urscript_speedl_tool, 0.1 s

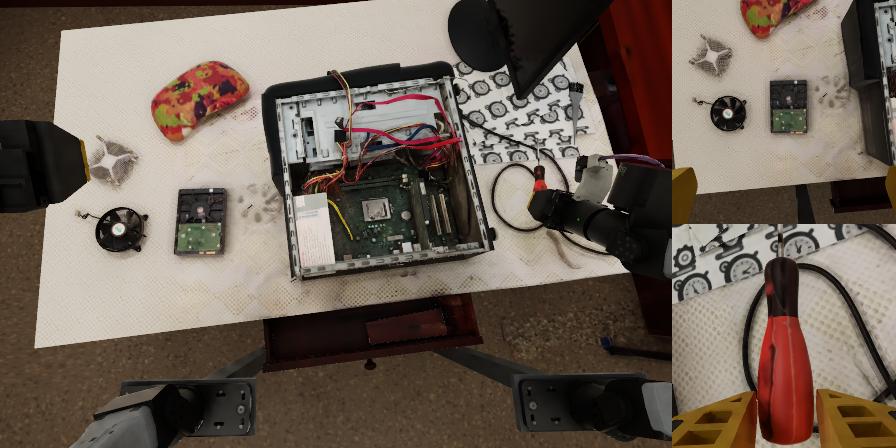R 403 616 196, -9 83 55, 97 20 -14, 26. L -283 274 124, -2 89 45, 100 1 3, 93. Camera 706, 0 97 24, 100 0 0

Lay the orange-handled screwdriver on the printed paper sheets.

speedl(in_tool([0.126, 0.040, 0.070, 0.02, -0.02, -0.04]), a=5) # right
rq_move(255) # right
speedl(in_tool([0.000, 0.000, 0.000, 0.00, 0.00, 0.00]), a=5) # left
rq_move(0) # left
